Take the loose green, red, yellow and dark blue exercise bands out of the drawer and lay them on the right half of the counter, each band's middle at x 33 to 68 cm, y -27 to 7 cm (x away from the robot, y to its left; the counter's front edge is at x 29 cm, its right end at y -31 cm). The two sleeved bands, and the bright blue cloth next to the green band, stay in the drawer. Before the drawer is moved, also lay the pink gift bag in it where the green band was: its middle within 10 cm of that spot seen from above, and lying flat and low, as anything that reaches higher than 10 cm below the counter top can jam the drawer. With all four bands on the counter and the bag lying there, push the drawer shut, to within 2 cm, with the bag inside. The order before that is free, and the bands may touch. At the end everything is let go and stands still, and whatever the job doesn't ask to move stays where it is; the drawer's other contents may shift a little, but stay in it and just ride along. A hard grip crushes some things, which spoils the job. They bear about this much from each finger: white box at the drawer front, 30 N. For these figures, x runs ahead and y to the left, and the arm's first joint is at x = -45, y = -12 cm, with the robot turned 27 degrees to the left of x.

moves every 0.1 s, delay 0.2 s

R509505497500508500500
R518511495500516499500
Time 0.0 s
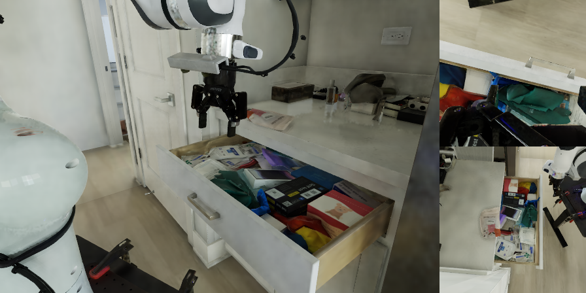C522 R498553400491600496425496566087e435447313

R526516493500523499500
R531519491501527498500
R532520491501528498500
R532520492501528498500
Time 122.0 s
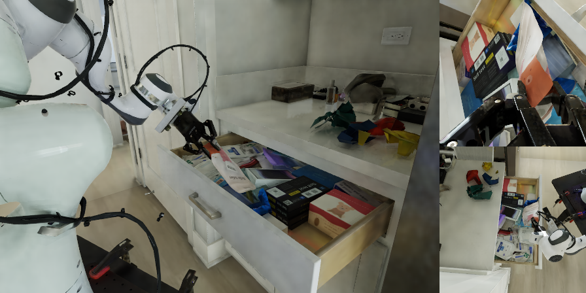C522 R497587447565557449433575499032e410488386

R499511494504502500490
R500508495504501500490
R499507495504501500490
R499507495503501500490
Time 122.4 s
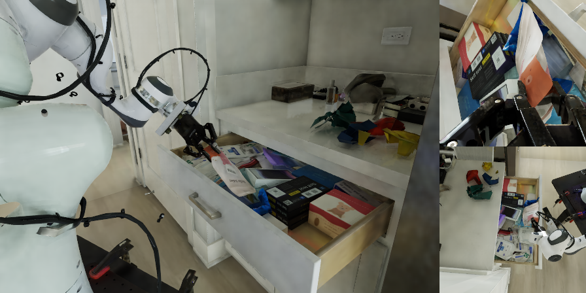C522 R497588447564557449433574499032e410489386

R499506494
R498504494
R498501496
R498499498
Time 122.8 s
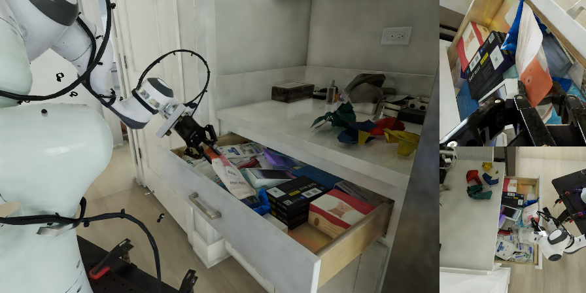C522 R497590446564558450434575501032e410489386

R498497499
R498497500
R499498500
hold
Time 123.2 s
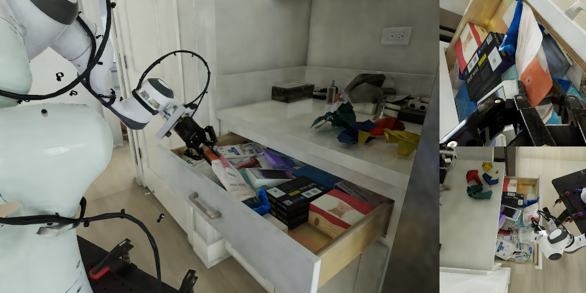C522 R497590446564559450433574502032e410488386

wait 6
R506501501500501498490
R510502503501503497490
R514504504502505496490
R518506505502506496490
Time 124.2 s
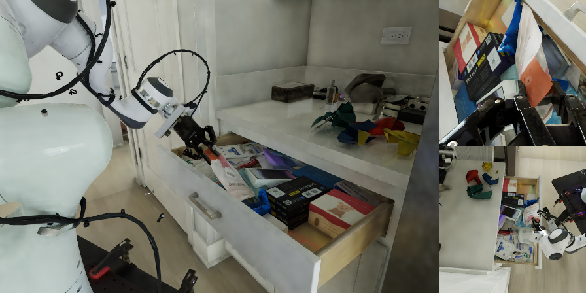C522 R497590445563559450433574503032e411488386

R518509508502506494490
R515511509502507492490
R508514510502507490490
R503516509502506488490
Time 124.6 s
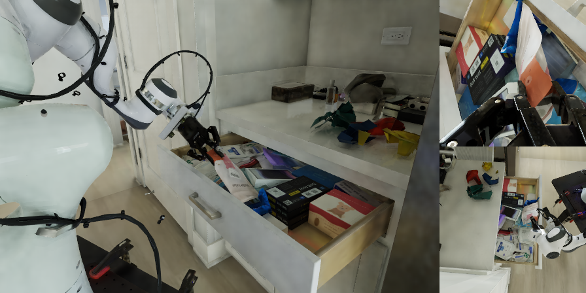C522 R501591445563558449436577508032e411490387

R499517509502506488490
R498516508502506487490
R499511507501505490490
R499507506500504493490
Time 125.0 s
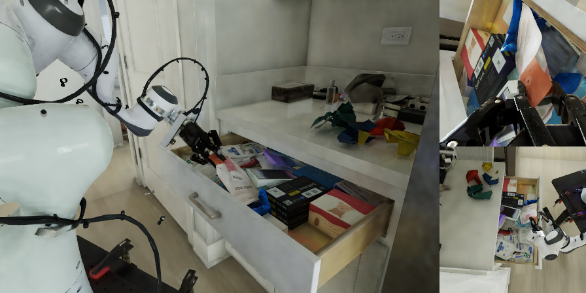C522 R501595446567553447445582513032e410495390

R500504505500504496514
R501501505500503498510
R501500504500503499510
R501500504500503499500
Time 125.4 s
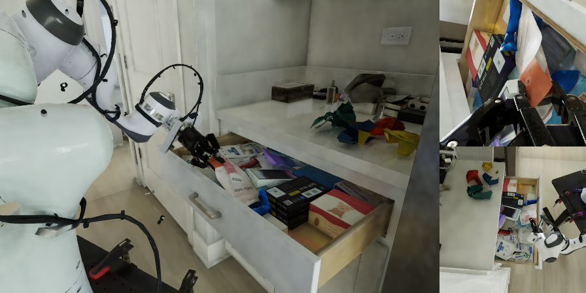C522 R501597447569550447449585513037e409499391

R501502503
R501503502
R501503501
hold
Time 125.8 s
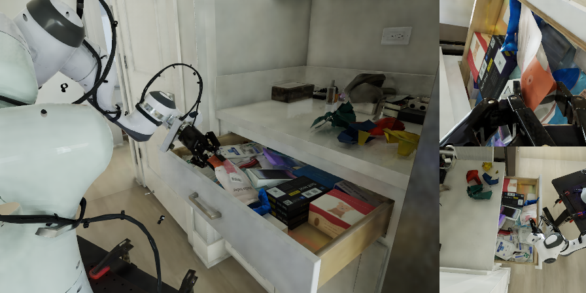C522 R501597448568549445450585515042e409501392

hold
hold
hold
R499503500508502501507
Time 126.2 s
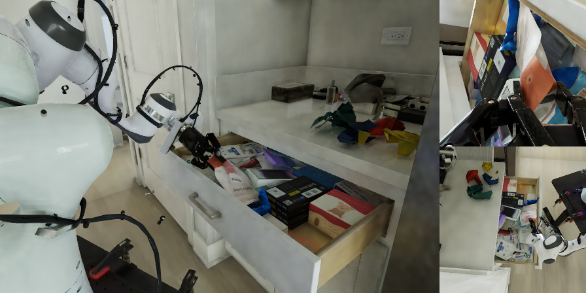C522 R501597448568548445451586515042e409502392

R498508501516504500507
R498512502523506499514
R497513499527506498508
R491507500520505499506
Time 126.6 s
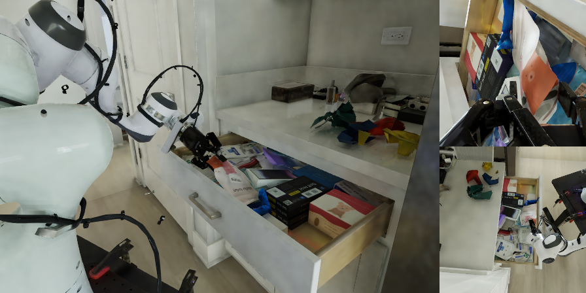C522 R502599450567553448452584525051e409502392

R485500501513503500500
R481496505508501501500
R481494509506500501500
R482493510504500501500
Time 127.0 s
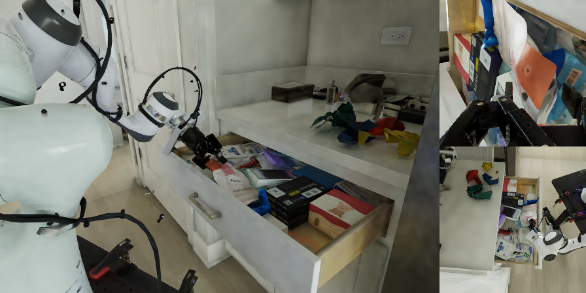C522 R500600451566559453455581538058e408500391

R483492511503500501500
R483490512
R482488513
R482485512502501501492
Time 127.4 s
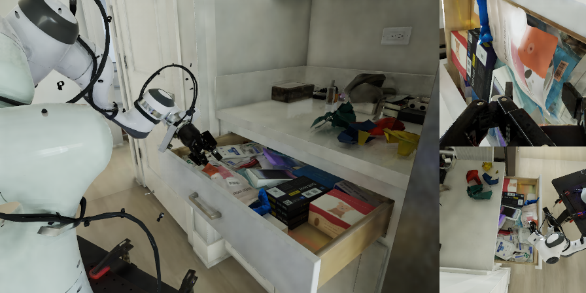C522 R497598455566560455454580540058e407499390

R483483511501501501492
R485479508501501501460
R488475506501501501460e505483494
R491480502501501501460e505483495
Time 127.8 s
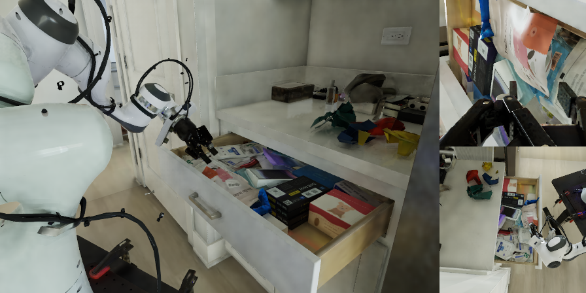C522 R493594460566560455455580540047e407499390

R494485499501501501462
R497491498500500501472
R499494497500499500481
R500496497500499500490
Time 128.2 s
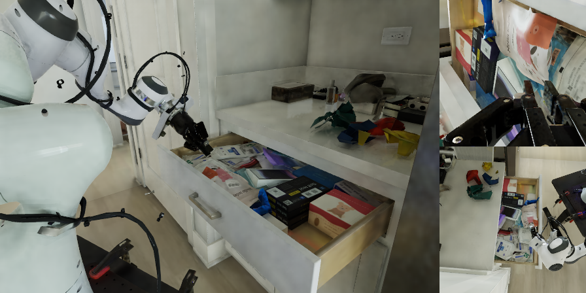C522 R491590461565562455454579542009e407497390

R499496497
R499497497
R498499497
R498500496
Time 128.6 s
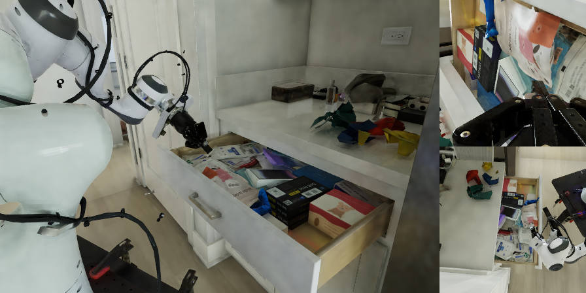C522 R491589461565561455454579541000e408496389

R499501497
R500501498
hold
R501502501
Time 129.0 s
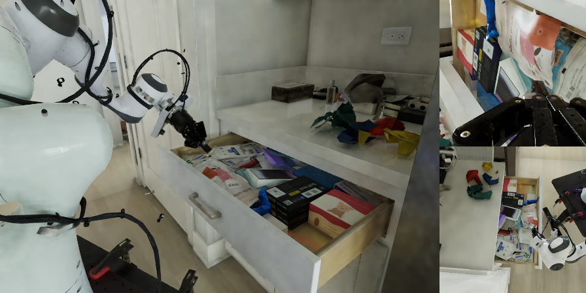C522 R491588460565562455454579541000e408495389

R501502502
R501501502
R501501502
R501501502
hold
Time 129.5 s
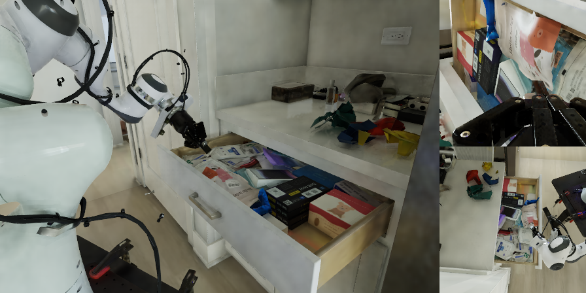C522 R491589460565562455454578541000e408494389

hold
hold
R507508490501498505500
R513516478503496510500
R513516475502496511500
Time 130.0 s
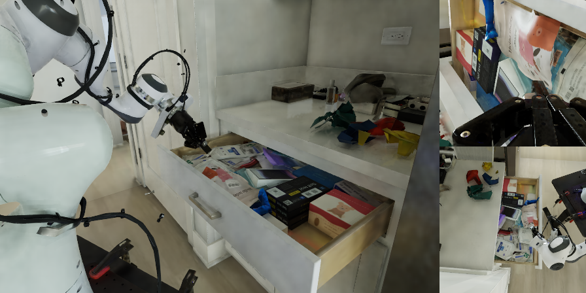C522 R491589460565562456453578542000e409493388

R512517471502496514500
R509518472502495515500
R505520478502496513500
R501522483501498510500
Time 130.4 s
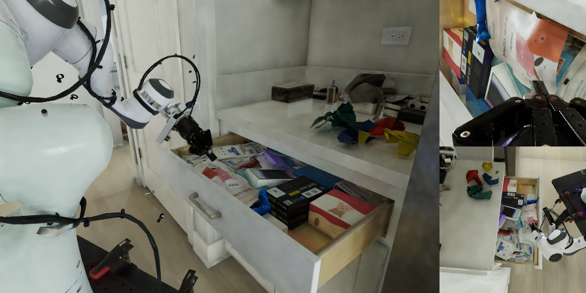C522 R497596454561569461446573542000e410490387

R498522489500499507500
R497523494499499505500
R497517497499500504500
R499512498499500504500
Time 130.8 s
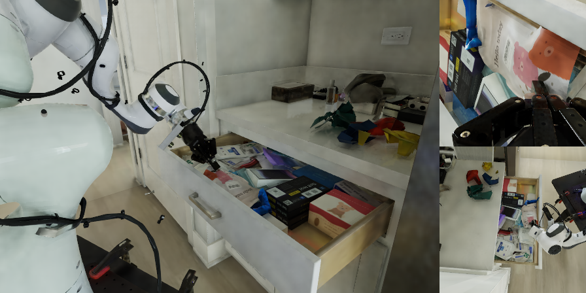C522 R497602450558572463441569541000e412487386

R500508499500500503500
R501507500
R501506500
R501505500
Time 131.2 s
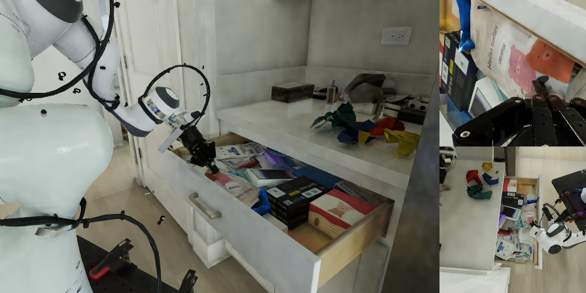C522 R497603450558573463440569541000e412487386

R495490505
R490474511
R485459516
R480446519
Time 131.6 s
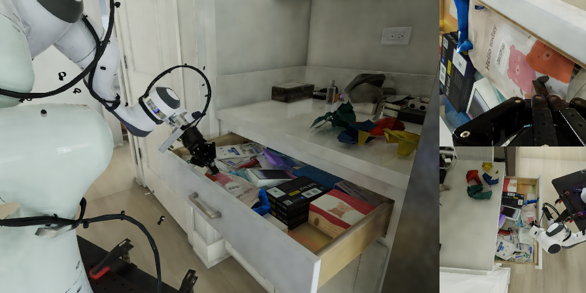C522 R497603450557574464439567541000e412486386

R483454513
R488467506
R495481499
R499489496497501499500
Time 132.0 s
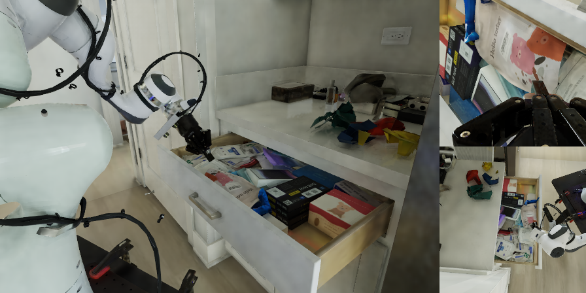C522 R492593456556575465438566542000e412484384

R500492497
R499494500e503498499
R499495501e503498500
R500497501
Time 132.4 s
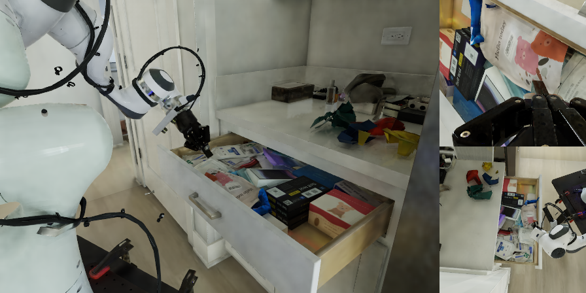C522 R492590455556574463438567541000e412482383

R501498501
hold
hold
hold
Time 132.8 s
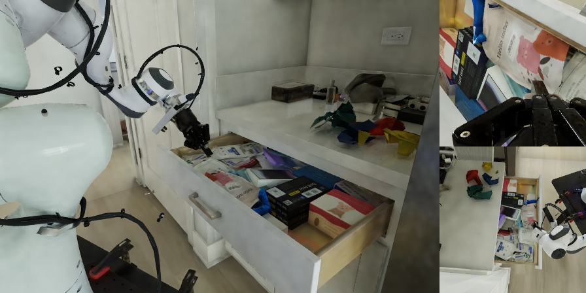C522 R492589455557574463439568540000e412482383

hold
hold
hold
hold
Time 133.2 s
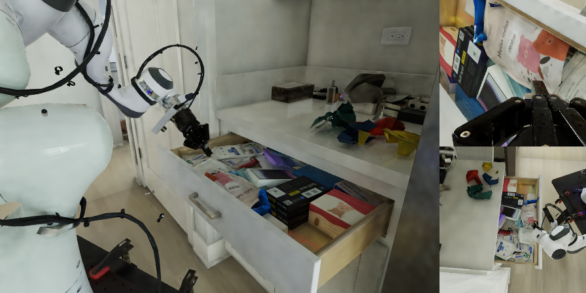C522 R492589455557574463438568540000e412482383

hold
hold
hold
R489499497499493497500
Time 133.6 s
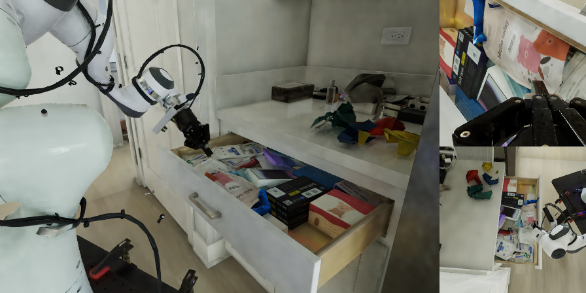C522 R492589455556574463439567541000e413482383

R478498494498486493500
R467497491498481491500
R460498488499477490500
R460497485499476490500
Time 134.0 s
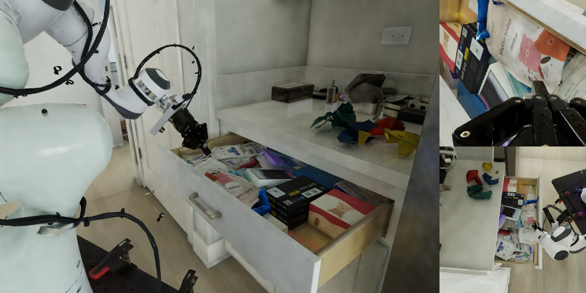C522 R488589455563570466439572534000e409480380

R464496483498476490500
R467496482498476491500
R468496483498476491500
R471497484498477492500
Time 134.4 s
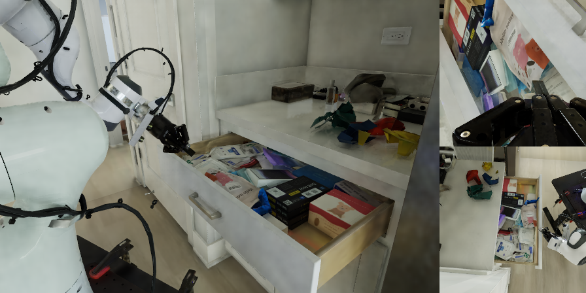C522 R475588453578560482442580516000e399477371

R472499484498477492500e478488465
R479514485499481494500
R486528486499485496500
R496525489500491498500
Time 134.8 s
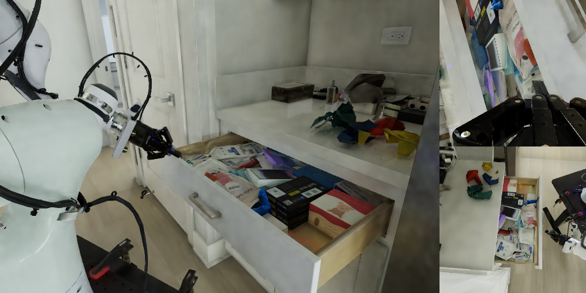C522 R464588450586551500449586501000e391476363

R506531494500495499500
R511535498
R513539500
R514535501
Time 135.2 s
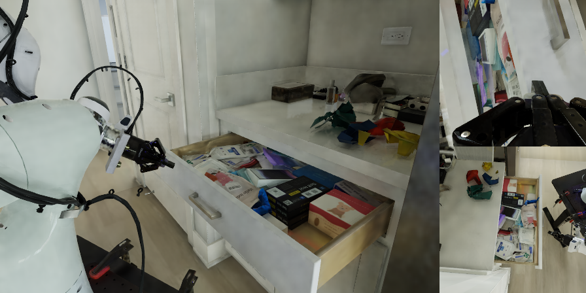C522 R462598446586550505450586496000e387479363

R518529505
R519523509
R519518512
R518515513
